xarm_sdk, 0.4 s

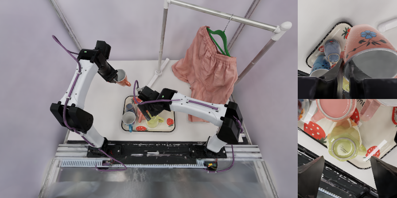R 192 13 155, 33 24 -91, 61 -79 1, 80. L 352 234 252, 36 5 -93, 67 -71 22, 7. Camera -112 16 856, 49 3 -87, 1 -100 -3
right.set_servo_cartesian([192.0, 13.4, 155.1, 179.3, -24.0, 37.9])
right.set_gripper_position(818)
left.set_servo_cartesian([352.0, 234.0, 252.2, 166.7, -16.9, 47.3])
left.set_gripper_position(72)

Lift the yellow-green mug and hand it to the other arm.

right.set_servo_cartesian([190.4, 20.5, 136.5, 180.0, -24.9, 31.3])
right.set_gripper_position(813)
left.set_servo_cartesian([351.8, 234.1, 252.2, 166.7, -17.0, 47.3])
left.set_gripper_position(0)
